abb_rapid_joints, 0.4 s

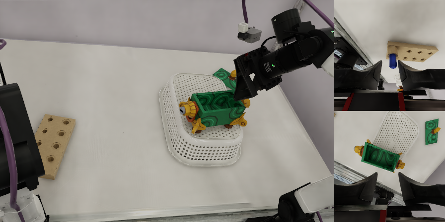R joints 17 75 83 -63 -8 -10, 279 -196 246, 49 29 -82, 51 -86 0, 67. L joints 22 81 57 -67 0 -64, 204 353 85, -3 -1 -100, 100 -8 -2, 52. Camera -249 190 731, 66 -24 -71, -15 -97 19
T_ROB_R: MoveAbsJ [17.3,75.3,83.0,-63.1,-7.7,-10.3], vmax, fine, tool0;
T_ROB_R: g_MoveTo 67.3;
T_ROB_L: MoveAbsJ [21.7,81.2,57.1,-67.0,-0.3,-63.8], vmax, fine, tool0;
T_ROB_L: g_MoveTo 51.9;

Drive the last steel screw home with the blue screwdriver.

T_ROB_R: g_MoveTo 66.6;
T_ROB_L: MoveAbsJ [20.9,82.2,57.4,-65.6,-0.2,-64.2], vmax, fine, tool0;
T_ROB_L: g_MoveTo 52.0;
